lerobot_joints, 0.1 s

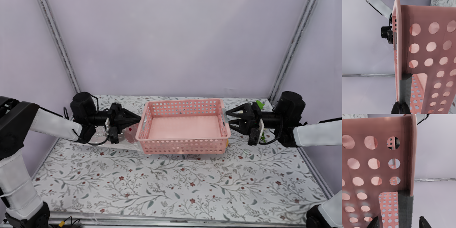R joints 10 89 39 50 -77 -88, 295 -176 246, 5 100 0, 2 0 100, 42. L joints -16 103 46 62 76 84, 312 137 228, -4 -100 1, -2 -1 -100, 3. Camera -181 6 668, 76 2 -64, 2 -100 -1
{"right_j1.pos": 10.5, "right_j2.pos": 89.2, "right_j3.pos": 38.8, "right_j4.pos": 50.5, "right_j5.pos": -76.8, "right_j6.pos": -88.3, "right_grip.pos": 47, "left_j1.pos": -16.0, "left_j2.pos": 103.2, "left_j3.pos": 45.5, "left_j4.pos": 61.7, "left_j5.pos": 75.7, "left_j6.pos": 84.1, "left_grip.pos": 3}

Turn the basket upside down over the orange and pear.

{"right_j1.pos": 11.9, "right_j2.pos": 89.4, "right_j3.pos": 40.1, "right_j4.pos": 49.8, "right_j5.pos": -74.9, "right_j6.pos": -87.8, "right_grip.pos": 46, "left_j1.pos": -16.2, "left_j2.pos": 103.2, "left_j3.pos": 45.2, "left_j4.pos": 61.7, "left_j5.pos": 75.5, "left_j6.pos": 84.1, "left_grip.pos": 0}
